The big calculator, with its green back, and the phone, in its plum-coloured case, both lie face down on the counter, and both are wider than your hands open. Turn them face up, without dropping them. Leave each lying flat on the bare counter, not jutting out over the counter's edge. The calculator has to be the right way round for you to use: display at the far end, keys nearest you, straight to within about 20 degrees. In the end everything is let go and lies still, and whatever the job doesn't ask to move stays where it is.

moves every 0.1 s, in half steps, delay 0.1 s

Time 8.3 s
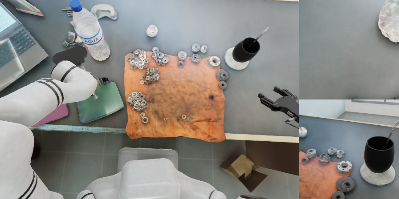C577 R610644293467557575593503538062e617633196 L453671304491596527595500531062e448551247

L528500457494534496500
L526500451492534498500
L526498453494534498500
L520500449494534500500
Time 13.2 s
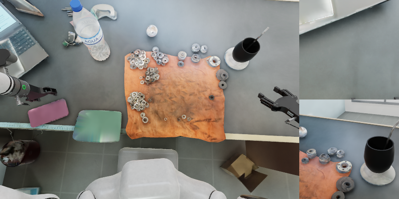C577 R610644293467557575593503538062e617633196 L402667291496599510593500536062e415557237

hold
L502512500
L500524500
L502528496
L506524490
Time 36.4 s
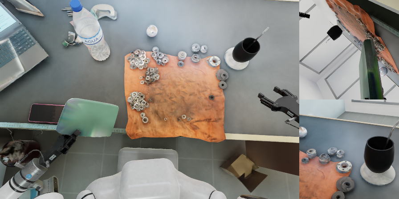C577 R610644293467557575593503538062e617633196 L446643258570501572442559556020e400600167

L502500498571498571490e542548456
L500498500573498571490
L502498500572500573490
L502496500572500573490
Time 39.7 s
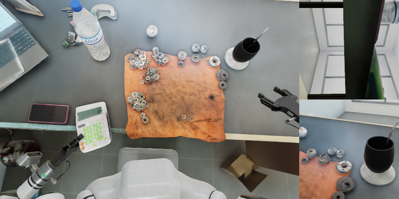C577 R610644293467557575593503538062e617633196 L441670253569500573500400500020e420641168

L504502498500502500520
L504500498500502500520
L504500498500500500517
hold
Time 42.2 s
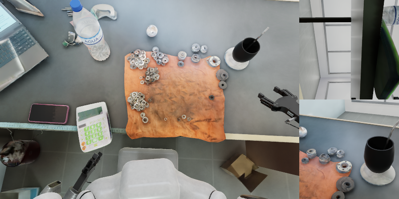C577 R610644293467557575593503538062e617633196 L455678236550500587501400500061e446639156

L493504522
L488500535500498500500e486502503
L480498545500494500500e488502503
L476500547500494500500
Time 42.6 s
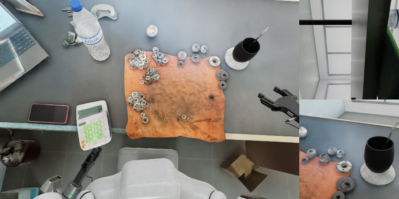C577 R610644293467557575593503538062e617633196 L452679243548500588500400500061e445640157

L478500547500494500500
L482498551502494500500
L482496551502492500500
L482496549502492500500
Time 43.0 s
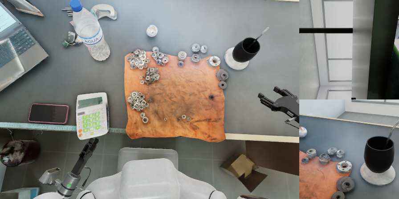C577 R610644293467557575593503538062e617633196 L449679252544500590500400501061e444642159

L486496541502494502500e488502505
L490498533e484500501
L493500516
L493498514500498500500
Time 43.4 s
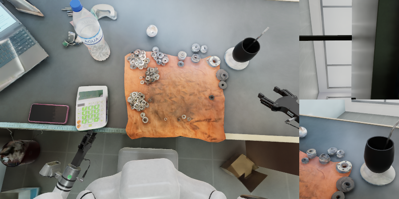C577 R610644293467557575593503538062e617633196 L447679259541500591500400500061e443643160

L495498516
L495498518500496500500
L495500516
L497500516e486496499
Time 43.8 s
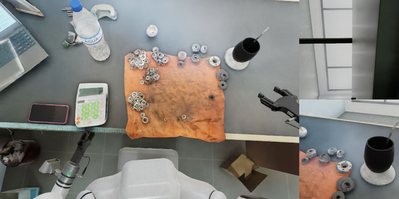C577 R610644293467557575593503538062e617633196 L446679262540500592501400500061e443644160

L497500516e482496499
L494500510
L496498506
L498498502
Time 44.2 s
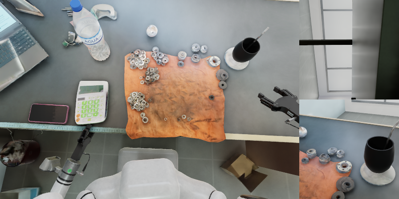C577 R610644293467557575593503538062e617633196 L446679264539500592500400500061e441644160

hold
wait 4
L487500473
L478500451
L475504447
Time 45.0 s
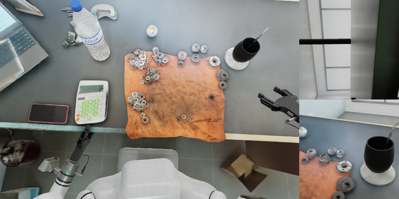C577 R610644293467557575593503538062e617633196 L444678260540499592500400499061e440643160

L486504469
L489502475
L489500473
L487502473
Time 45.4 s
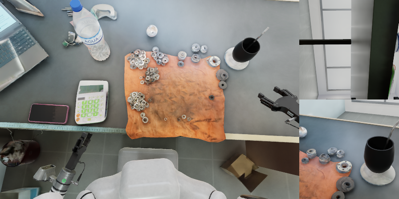C577 R610644293467557575593503538062e617633196 L441678254540499592500400499061e439641159

L489502477
L491502480
L491502484
L491502484
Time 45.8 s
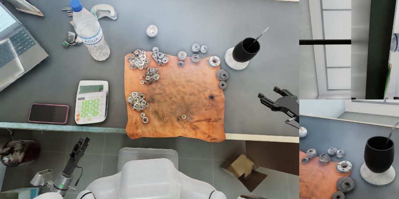C577 R610644293467557575593503538062e617633196 L440679250540500592500400500061e438640158

L491500484
L493500484
L496502490
L498502496
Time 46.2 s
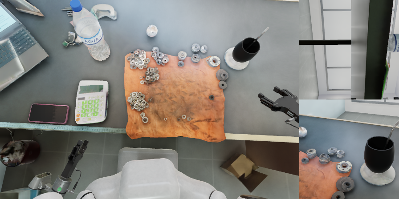C577 R610644293467557575593503538062e617633196 L439679247540500592500400500061e437640158

hold
hold
hold
hold
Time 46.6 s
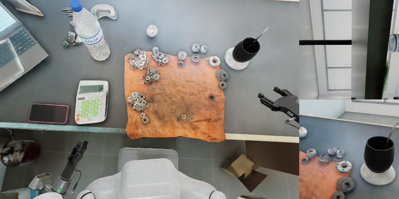C577 R610644293467557575593503538062e617633196 L438679247540500592500400500061e437640158

hold
hold
hold
hold
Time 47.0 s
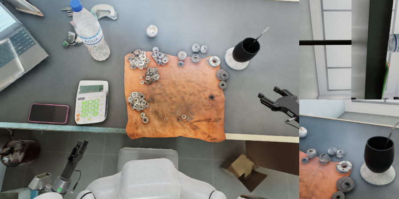C577 R610644293467557575593503538062e617633196 L438679247540500592500400500061e437640158

hold
hold
hold
hold
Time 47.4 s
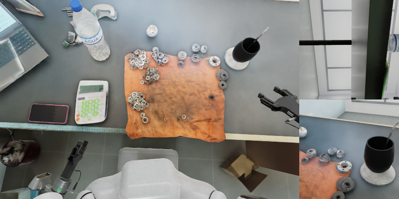C577 R610644293467557575593503538062e617633196 L438679247540500592500400500061e437640158

done
